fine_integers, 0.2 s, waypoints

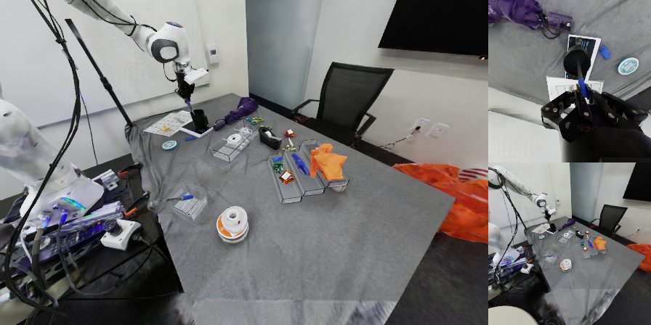R 565 306 192, -5 24 -97, -91 -41 -5, 17. Camera 314 -653 535, 39 62 -67, 82 -58 -6
56500,30560,19196,-24893,15976,2544,1665

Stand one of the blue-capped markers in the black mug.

56463,30525,19048,-24873,15888,2439,13
